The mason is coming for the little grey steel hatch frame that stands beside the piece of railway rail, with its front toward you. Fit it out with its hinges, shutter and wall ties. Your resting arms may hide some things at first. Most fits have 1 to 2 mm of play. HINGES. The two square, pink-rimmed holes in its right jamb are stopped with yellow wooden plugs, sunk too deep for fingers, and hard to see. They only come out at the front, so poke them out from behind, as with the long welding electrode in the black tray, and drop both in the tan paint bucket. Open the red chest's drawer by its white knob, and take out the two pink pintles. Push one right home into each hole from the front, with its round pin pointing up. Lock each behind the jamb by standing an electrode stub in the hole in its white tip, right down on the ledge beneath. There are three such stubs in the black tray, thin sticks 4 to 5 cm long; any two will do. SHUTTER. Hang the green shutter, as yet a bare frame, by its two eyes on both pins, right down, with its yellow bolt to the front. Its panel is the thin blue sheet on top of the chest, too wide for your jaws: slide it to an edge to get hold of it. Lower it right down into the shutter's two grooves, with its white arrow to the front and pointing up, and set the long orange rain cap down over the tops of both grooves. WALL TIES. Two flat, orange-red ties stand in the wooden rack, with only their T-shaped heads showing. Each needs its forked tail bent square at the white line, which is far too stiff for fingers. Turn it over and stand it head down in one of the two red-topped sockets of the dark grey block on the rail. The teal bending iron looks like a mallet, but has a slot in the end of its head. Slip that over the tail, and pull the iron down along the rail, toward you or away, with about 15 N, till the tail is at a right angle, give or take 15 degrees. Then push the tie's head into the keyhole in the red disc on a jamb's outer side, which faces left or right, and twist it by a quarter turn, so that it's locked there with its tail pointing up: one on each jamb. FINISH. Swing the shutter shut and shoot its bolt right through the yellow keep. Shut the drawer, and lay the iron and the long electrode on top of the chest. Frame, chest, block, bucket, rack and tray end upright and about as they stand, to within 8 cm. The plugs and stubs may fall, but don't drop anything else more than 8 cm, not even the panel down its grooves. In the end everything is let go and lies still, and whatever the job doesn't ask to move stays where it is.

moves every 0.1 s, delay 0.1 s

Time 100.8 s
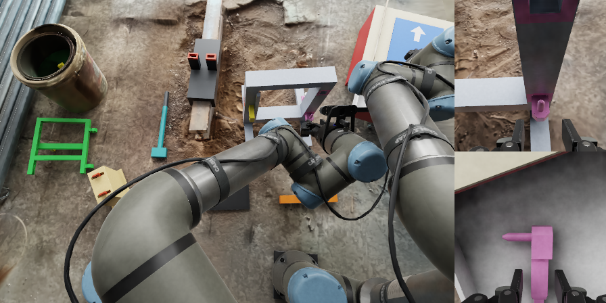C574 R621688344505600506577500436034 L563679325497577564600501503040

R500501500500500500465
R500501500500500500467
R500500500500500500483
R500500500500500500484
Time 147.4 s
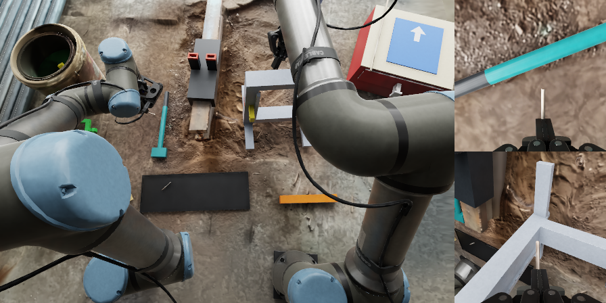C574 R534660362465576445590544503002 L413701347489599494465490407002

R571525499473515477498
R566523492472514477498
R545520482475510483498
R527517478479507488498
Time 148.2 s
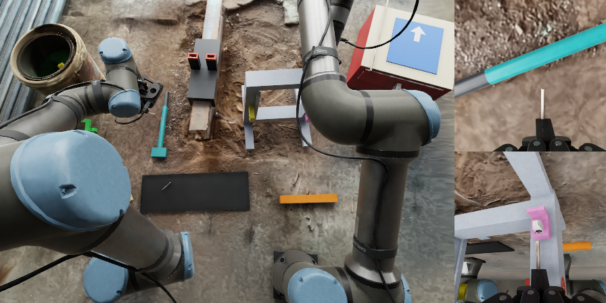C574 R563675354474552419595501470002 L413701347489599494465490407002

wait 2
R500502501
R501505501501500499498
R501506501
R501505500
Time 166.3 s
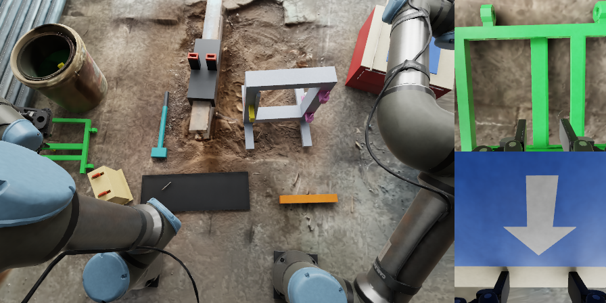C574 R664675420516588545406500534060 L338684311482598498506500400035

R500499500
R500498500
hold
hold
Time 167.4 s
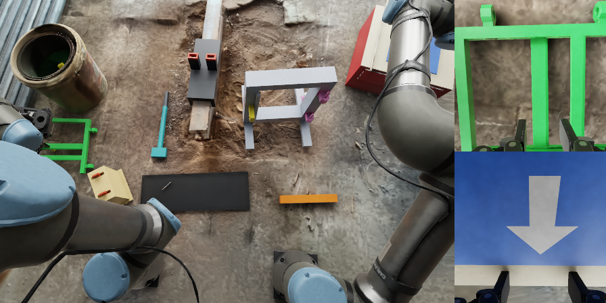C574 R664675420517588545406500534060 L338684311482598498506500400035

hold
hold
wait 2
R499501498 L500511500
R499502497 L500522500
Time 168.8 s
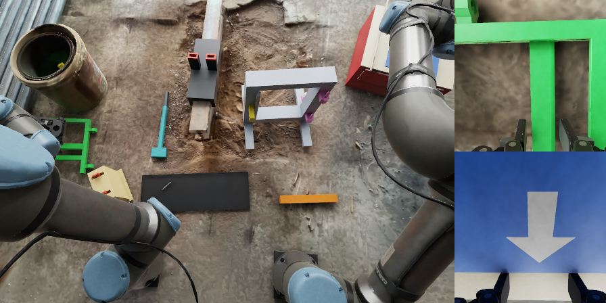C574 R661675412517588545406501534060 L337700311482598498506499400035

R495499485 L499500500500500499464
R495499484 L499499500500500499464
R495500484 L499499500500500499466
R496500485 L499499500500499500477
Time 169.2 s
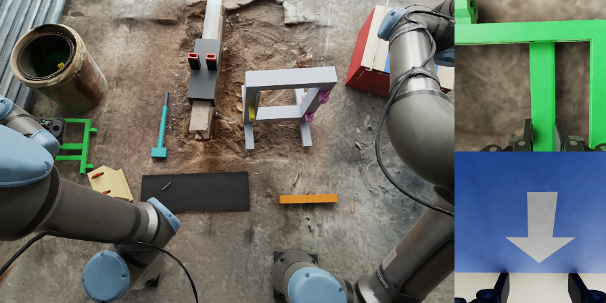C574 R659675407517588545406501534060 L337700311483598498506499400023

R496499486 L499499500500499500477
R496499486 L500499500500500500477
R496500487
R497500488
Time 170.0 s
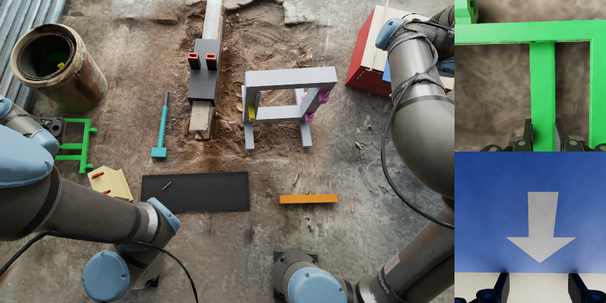C574 R656675400517588545406501534060 L337700311483598498506499400023

R500489500 L500489500
R500478500 L500478500
R493468501498490498480 L499463501
R485466502497481495480 L500457500
R469470502494467493481 L512460502497497494490
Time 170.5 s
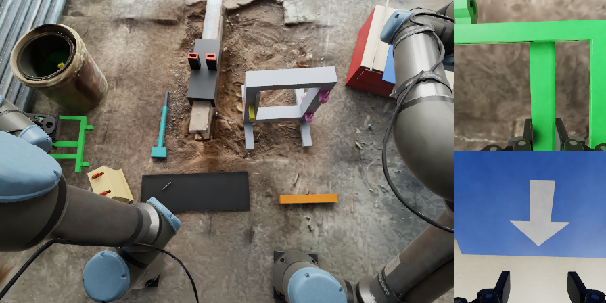C574 R655669400515588544404502528051 L337692311483599498506499400023

R459473501493461493500 L525468502494495488490
R449477500493456494500 L549476506489493478490
R447480499495456495500 L564477506487493473490
R444482499497455496500 L575480510485494470490
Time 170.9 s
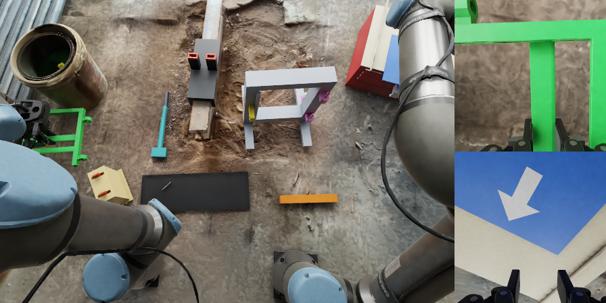C574 R640661400501591541403511479040 L349680312502599488512488401023

R443483498498455497500 L575483510486496470490
R441483498500455498500 L574483516488500471490
R441483497502455499500 L573482519491502472490
R441483497504455500500 L571482524493504474490
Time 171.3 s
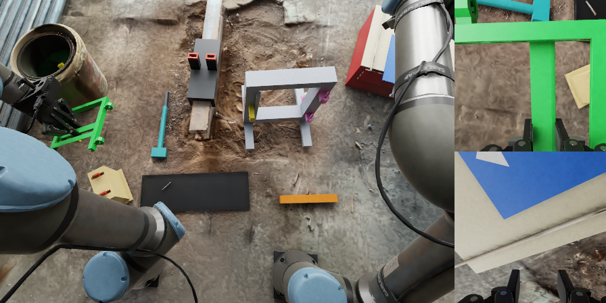C574 R619656399483593533431513429040 L376673316539588473507468405023

R440482497506455500500 L571481526495505474490
R439482497508455502500 L569480529496505474490
R439482496510456503500 L569479529496504474490
R439482496511457505500 L567477530495503475490
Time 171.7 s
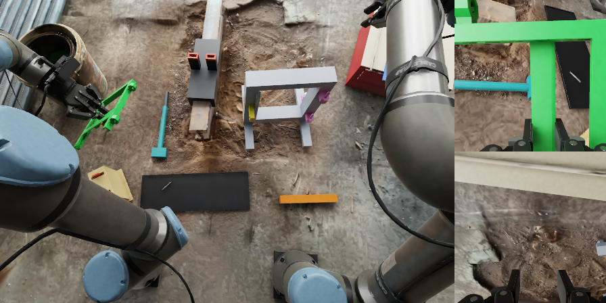C574 R597650398464590525480519404040 L402666326564569465490463408023

R438484496512457505500 L568476530494502476490
R438481496515457507500 L567475531492501477490
R438483495516458508500 L567475530491500477490
R437483495518460509500 L565474531488498478490
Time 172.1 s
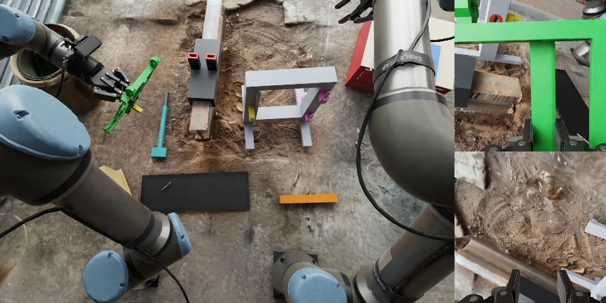C574 R575644396447583514530535411040 L426657337580544459477460411023

R437482496519461510500 L565473531487497479490
R436482495522462512500 L565473533483495481490
R437481495522463514500 L565473533481494482490
R435481495524464515500 L564475535476493484490
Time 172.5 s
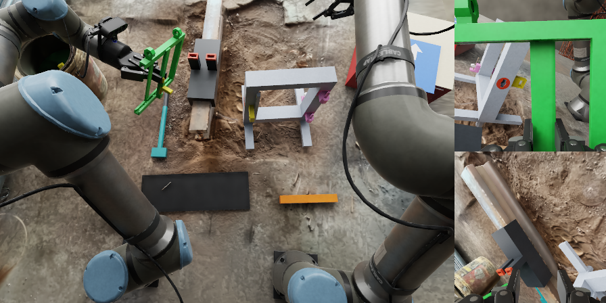C574 R552638394431573503560559447040 L450646348590514458469452418023

R435480495525465516500 L564476536473493485490
R434479495527468518500 L563478538470492489490
R434479494527470519500 L563481540468492491490
R436479495527473520500 L560486540470492495490
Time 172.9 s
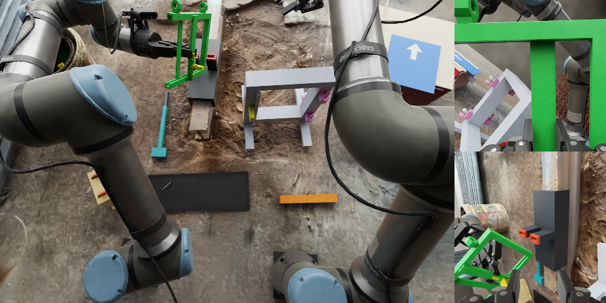C574 R528631391418557491558582496040 L473637362594484468467432435023

R439480495527475520500 L557490540472492498490
R454484497521482516500 L543495530480494501490
R466489498515488511500 L531498522485496501490
R484494499507495505500 L515501510493498500490
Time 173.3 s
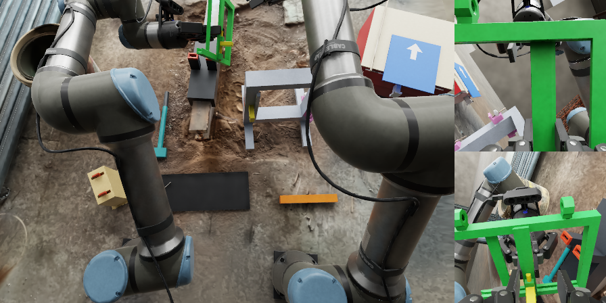C574 R508625390411542482533587536040 L491633375595474484470415457023

R493497500503498503500 L507501504497499500490
hold
hold
hold
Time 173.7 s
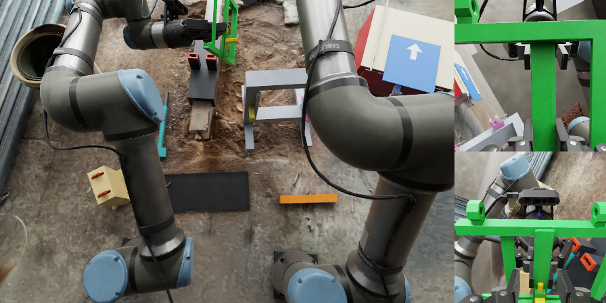C574 R505624389410539481529587541040 L494633377595474487470413460023

hold
R490506499
R479513498499500500500
R472517496
R474512495
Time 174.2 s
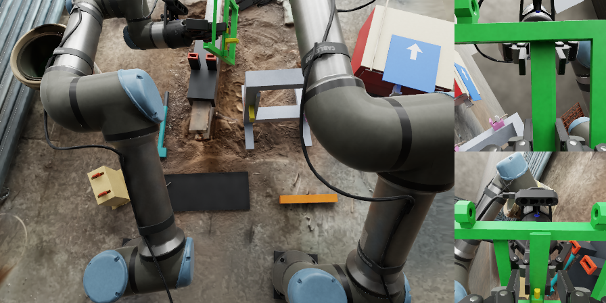C574 R501627389410539481529587540040 L494633377595474486470413460023

R478509495
R479507495
R487503497
R494500497
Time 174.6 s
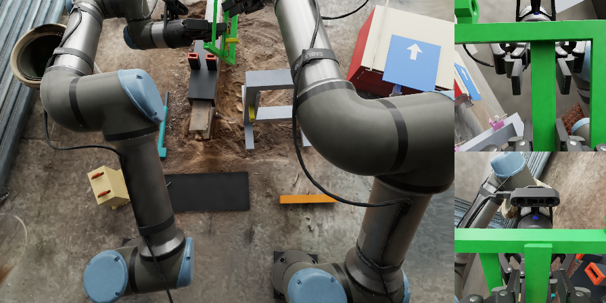C574 R493631388410539480529587540040 L494633377595474486470413460023

R500498499499500501460
R501498499499500501460
R501498500500500500461
R501499500501500500477
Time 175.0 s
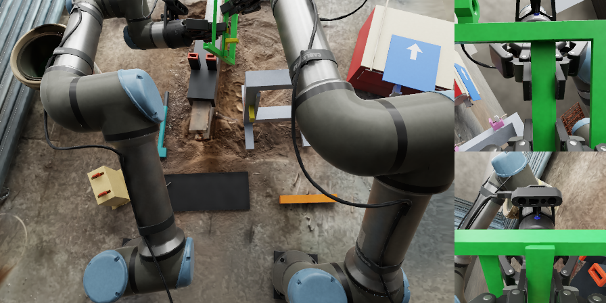C574 R492631387410538480528588539023 L494633377595474486470413460023

R500499500500500500477
R500499499500500500477
hold
hold
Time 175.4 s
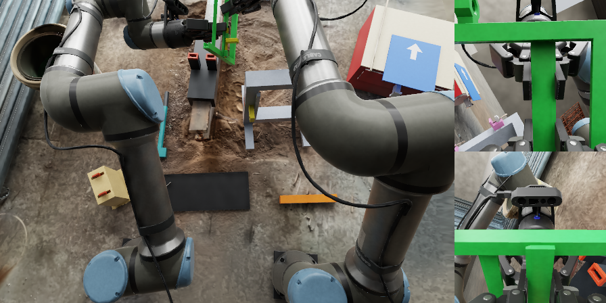C574 R492631387410539480529587539023 L494633376595474486470413460023

hold
hold
L499500501500500500514
R501499500 L499500501500500500513
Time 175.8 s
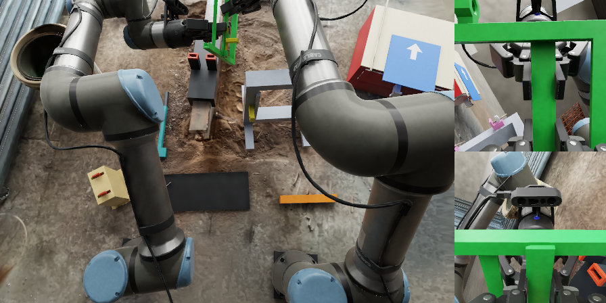C574 R492631387410539480529587539023 L494633377595474486470413460023

L491503502500500500513
L482506503500500500507
L476508504
L477507504
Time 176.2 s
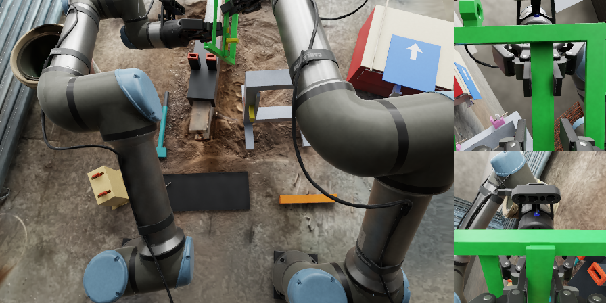C574 R492630387410539480529587539023 L490634377595474486470414459036

R505492496501500501490 L486505503
R511484491503500501490 L493504502
R521466480506500501490 L499503501
R527455473508500500490 L499502500
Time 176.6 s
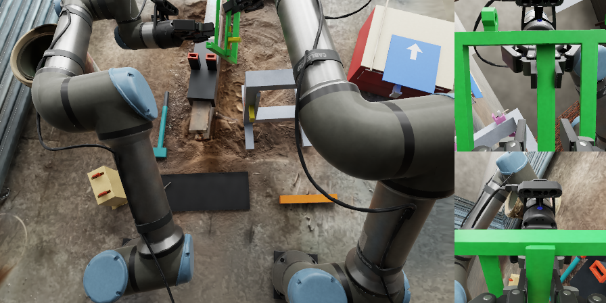C574 R495627385410538481528587541023 L486635378595474486470414459036

R533446465509501501490 L499502500
R534445463509502501490 L500502501
R535449456500505501490
R534453451492507501490
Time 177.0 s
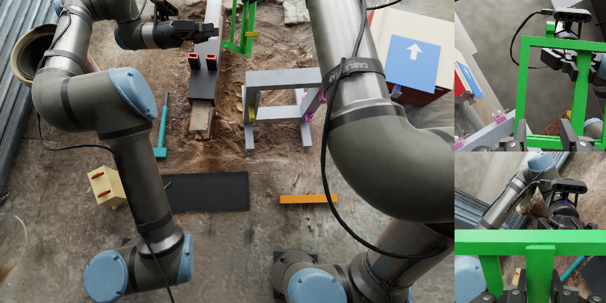C574 R507608373409539487528582550023 L486635378595474486470414460036

R532470442483508501490
R530483437481508501490
R530503434491504501490
R530513434504501502490
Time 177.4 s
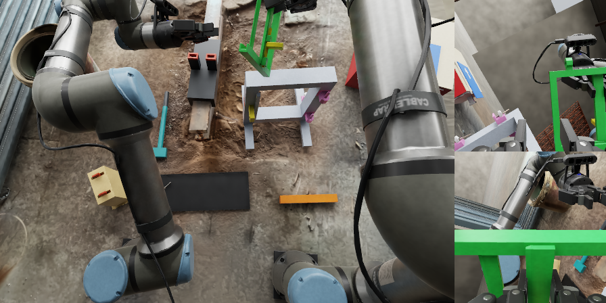C574 R518598352408536488531590531023 L486635378595474486470414460036

R530522433515498502490
R529523434518498503490
R529528435517500503490
R528530437515501503490
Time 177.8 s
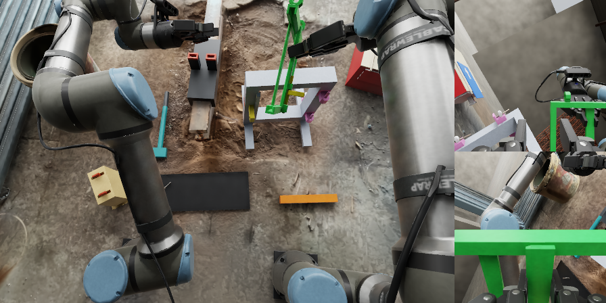C574 R530605328407535493528585546023 L486635378595474486470413460036

R526540444503503505490
R524547451494503506490
R521560464481504509490
R519566473475504511490
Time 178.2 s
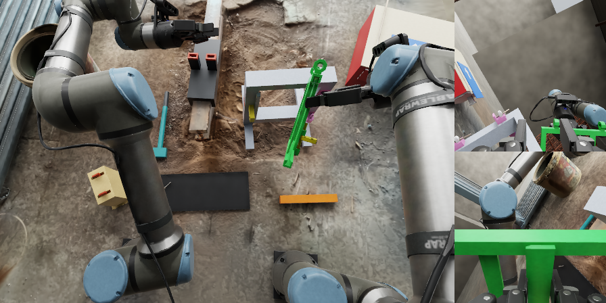C574 R539620309404529497524585547023 L486636378595474486470413460036

R518572485472504514490
R518573491474504514490
R518566501478506514490
R518559508481507514490
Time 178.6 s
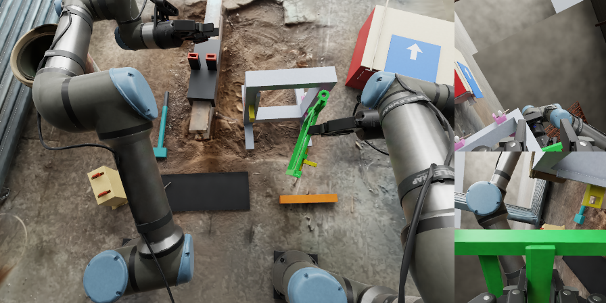C574 R546645303401512495511598515023 L486636378595474486470413460036

R517538517488506510490
R515523523493503506490
R513507524498501502490
R511504523
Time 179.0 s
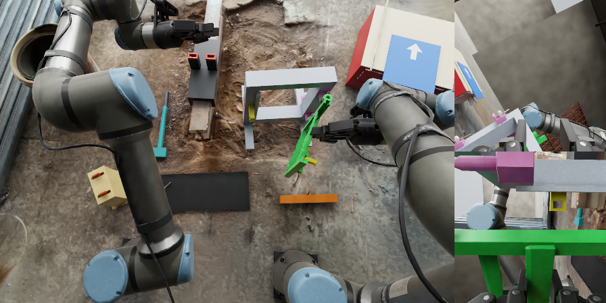C574 R552659309400500500500600500023 L486636378595474486470413460036

R507501513
R503501505
hold
hold
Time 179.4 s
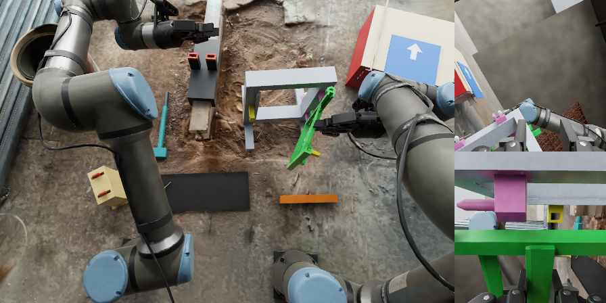C574 R554659314400499501499600500023 L486636378595474486470413460036

hold
R501502502
R502504505
R504505507
R504505508
R503506505
R501507503
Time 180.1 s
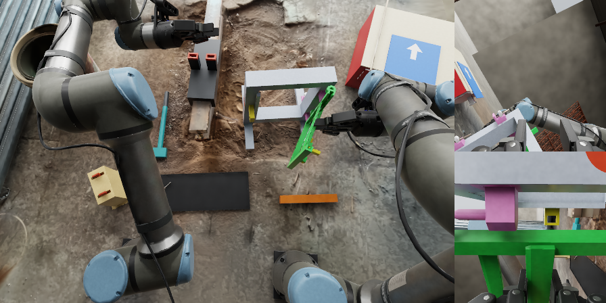C574 R555661316400499501499600500023 L486636378595474486470413460036

R501509501
R500510500
R500510500
R500509500
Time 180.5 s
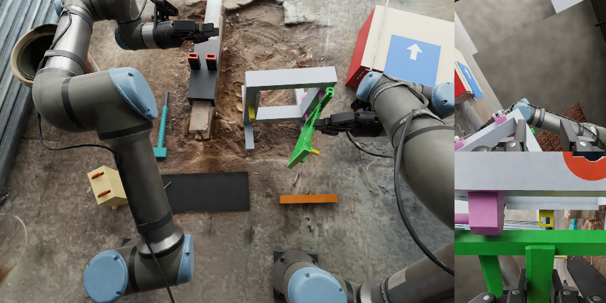C574 R556664316400499501499600500023 L486636378595474486470413460036

R500509501
R500509500
R500509500
R500509500
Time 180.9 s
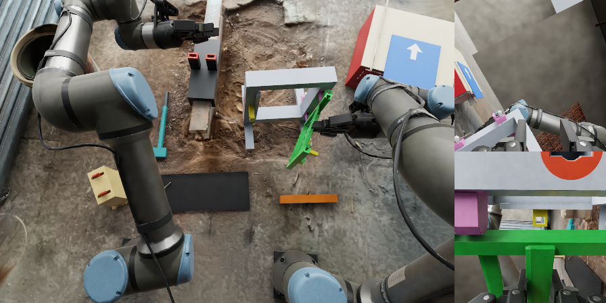C574 R556667316400499501499600500023 L486636378595474486470413460036

R500505500
R500502500
hold
hold
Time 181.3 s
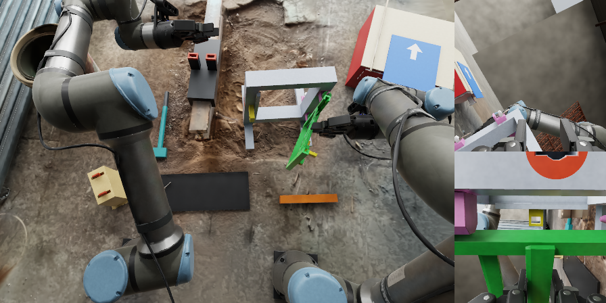C574 R556669316400499501499600500023 L486636378595474486470413460036

R500500501499500500519
R500500501499500500519
R511500500499500500519
R522500500500500500511
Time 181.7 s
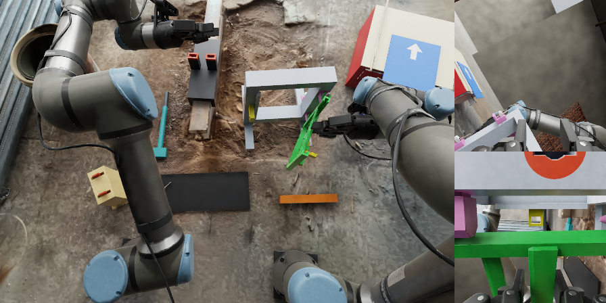C574 R556669316400499501499600499036 L486636378595474486470413460036

R538501500501501499483
R546501501502501498483
R549505505509505488484
R546508509516508480500
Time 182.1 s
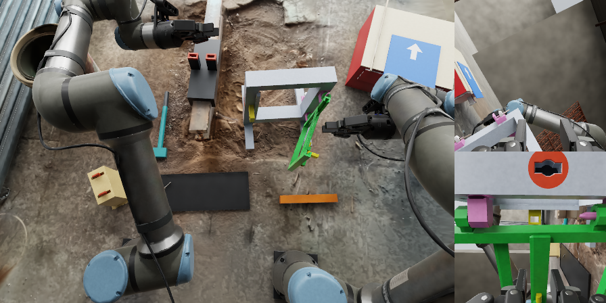C574 R569669316400502502502600502025 L486636378595474486470413460036

R541509514523511473500
R538509517525510473500
R534508517529507472500
R531508516531504472500
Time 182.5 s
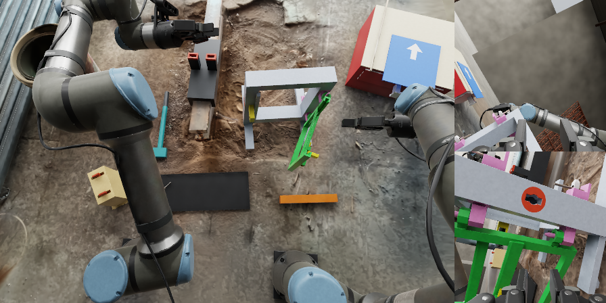C574 R584673322406530519534590527025 L486636378595474486470413460036

R530507515533500471500
R529507515532499470500
R530505515531498469500
R529505515530498468500
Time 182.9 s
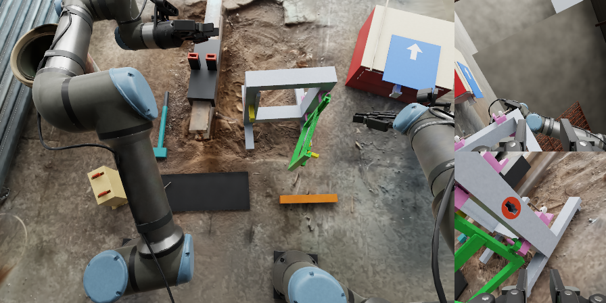C574 R595676328422551537562554558025 L486636378595474486470413460036

R530504515529498467500
R531504516528499466500
R532501516526499465500
R531501515525499464500
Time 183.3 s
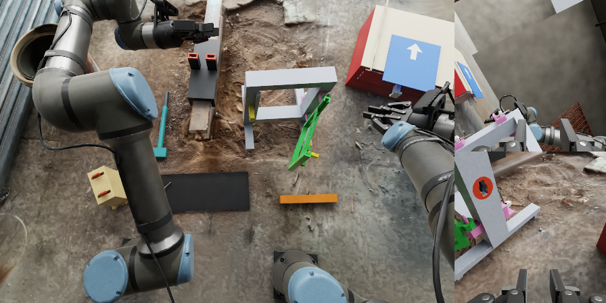C574 R606677333445561557572500569025 L486636378595474486470413460036

R531501514524500463500
R532500514523501463500
R533498514522503463500
R534497514520505462500
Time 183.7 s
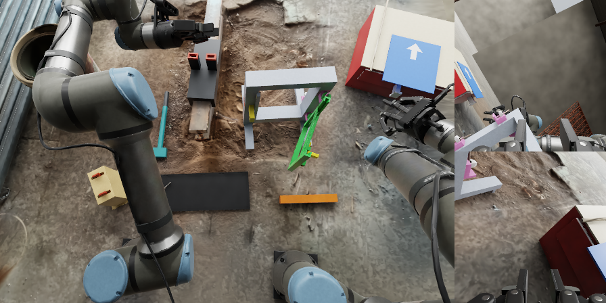C574 R618677339475560576560448561025 L486636378595474486470413460036

R535496512520508462500
R536494512519510462500
R535494510518513465500
R534493510517515468500
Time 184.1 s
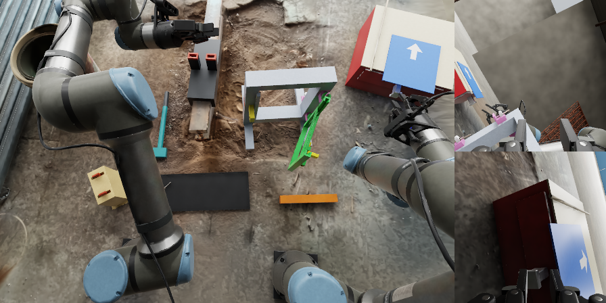C574 R631675343509542590530412538025 L486636378595474486470413460036

R526495507513513477500
R519496506509510484500
R508498503504505493500
R503499502502502497500
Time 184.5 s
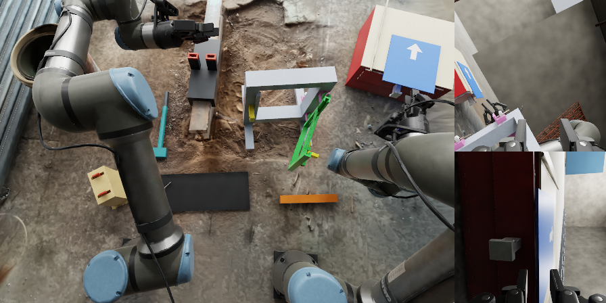C574 R640673346532522592508402520025 L486636378595474486470413460036

hold
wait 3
R502501503
R503502506
R504502509
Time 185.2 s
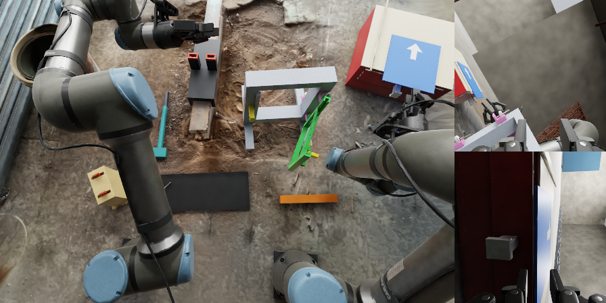C574 R641673347533520592507402519025 L486636378595474486470413460036

R503502509
R503502510
R503503510
R503503510
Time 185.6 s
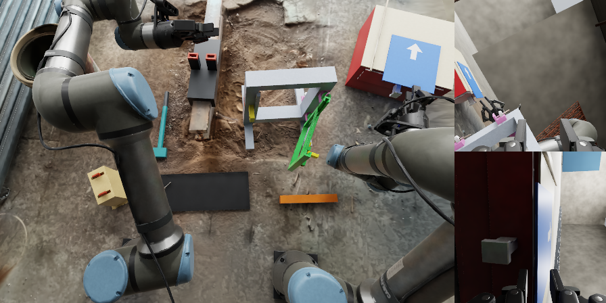C574 R642674350533520592507402519025 L486636378595474486470413460036

R503503509
R503502509
R503502508
R502501506
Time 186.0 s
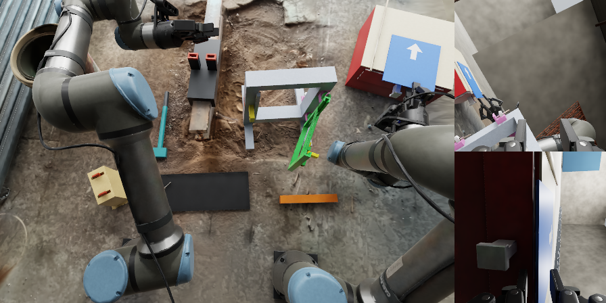C574 R643674353533520592507402519025 L486636378595474486470413460036

R501502505
R500501504
R500501503
R500501502
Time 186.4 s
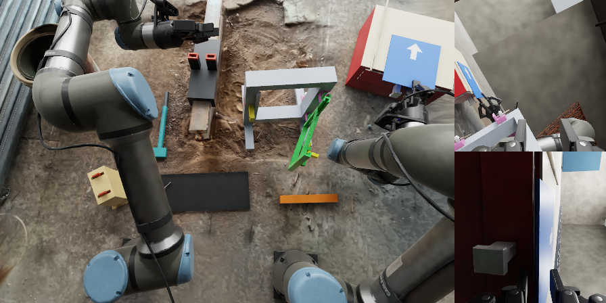C574 R644675355533520592507402519025 L486636378595474486470413460036

R501501502
hold
hold
hold
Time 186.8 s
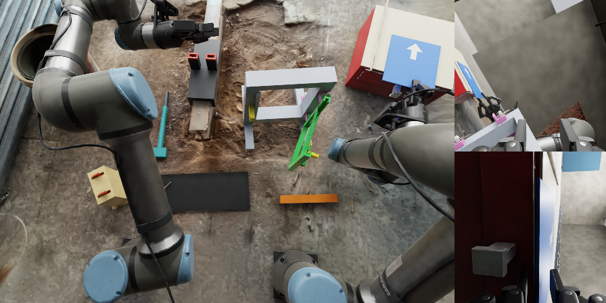C574 R644675355533520592507402519025 L486636378595474486470413460036

hold
R499500500499500500475
R499500500499500500475
R499499499500500500476
R500499499500500500492
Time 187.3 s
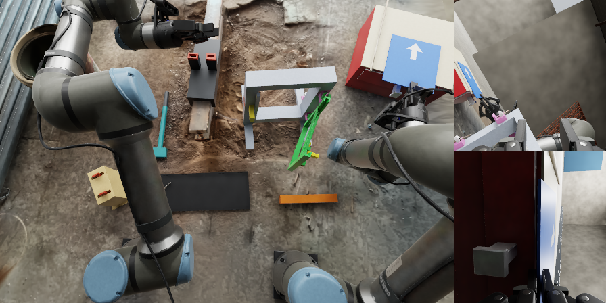C574 R644675355533521592507402520008 L486636378595474486470413460036

R500500499500500500493
R500501500499500500493
hold
hold
